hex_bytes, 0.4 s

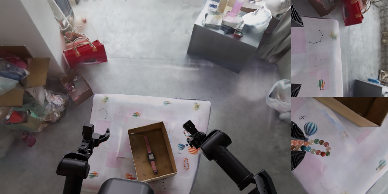R 285 1243 357, -11 94 34, 76 -14 64, 19. L -243 1197 413, 19 58 79, 98 -2 -22, 94. Camera 1401, 1 89 45, 100 -1 0

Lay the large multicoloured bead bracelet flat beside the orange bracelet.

6FA7ECA728966AF8C8FFF800800800800800800000
